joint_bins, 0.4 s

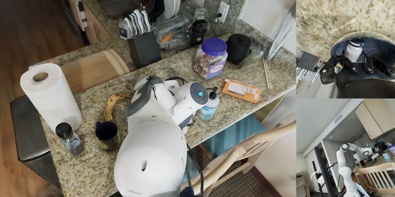R joints 5 9 -14 -124 47 142 -110, 623 -34 38, 36 35 -86, -87 46 -17, 66. Camera 127 -25 788, 61 2 -79, 3 -100 0

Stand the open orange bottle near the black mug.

129 128 127 128 128 128 128 176
